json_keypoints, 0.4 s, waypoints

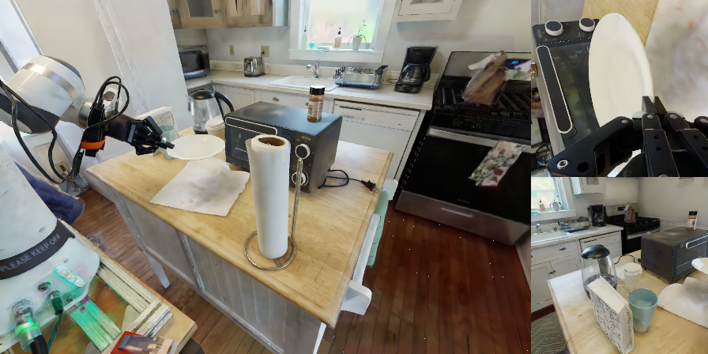R 362 20 163, 48 -73 -49, -29 40 -87, 3. Camera 8 -539 448, 70 43 -56, 51 -86 -2
{"arm": {"points": [304.0, 107.5, 222.1, 365.1, 15.7, 173.2, 358.4, 25.0, 153.0]}}

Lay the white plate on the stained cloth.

{"arm": {"points": [322.5, 115.8, 116.2, 380.9, 25.1, 62.6, 375.4, 33.8, 45.5]}}
